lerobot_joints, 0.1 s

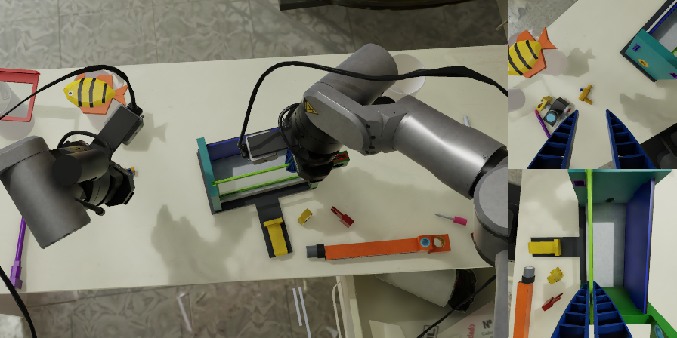R joints -89 -31 88 -59 73 -65 27, 441 -28 120, -7 23 -97, 96 27 -1, 4. L joints -58 84 -62 -119 66 59 64, 411 260 183, 38 -9 -92, -51 -85 -12, 36. Camera 138 31 1125, 28 1 -96, 2 -100 0
{"right_j1.pos": -89.4, "right_j2.pos": -31.2, "right_j3.pos": 87.9, "right_j4.pos": -58.6, "right_j5.pos": 73.4, "right_j6.pos": -64.7, "right_j7.pos": 26.6, "right_grip.pos": 4, "left_j1.pos": -57.6, "left_j2.pos": 83.6, "left_j3.pos": -61.9, "left_j4.pos": -119.3, "left_j5.pos": 65.9, "left_j6.pos": 59.3, "left_j7.pos": 64.2, "left_grip.pos": 35}

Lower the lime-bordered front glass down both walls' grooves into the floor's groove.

{"right_j1.pos": -88.9, "right_j2.pos": -30.5, "right_j3.pos": 88.0, "right_j4.pos": -57.8, "right_j5.pos": 73.4, "right_j6.pos": -64.5, "right_j7.pos": 26.2, "right_grip.pos": 0, "left_j1.pos": -57.6, "left_j2.pos": 83.6, "left_j3.pos": -61.9, "left_j4.pos": -119.3, "left_j5.pos": 65.9, "left_j6.pos": 59.3, "left_j7.pos": 64.2, "left_grip.pos": 35}
